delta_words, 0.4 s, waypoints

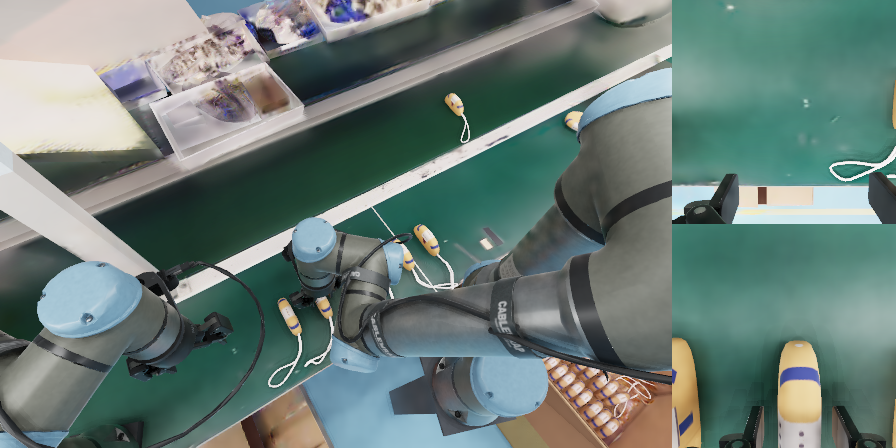R -39 797 253, 0 100 0, 87 0 50, 48. L -245 621 96, 0 100 0, 86 0 51, 88. Camera 822, 0 86 51, 100 0 0

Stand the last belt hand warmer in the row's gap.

R up 40 tipaway 0 open 39 L away 1 tipleft 1 close 1
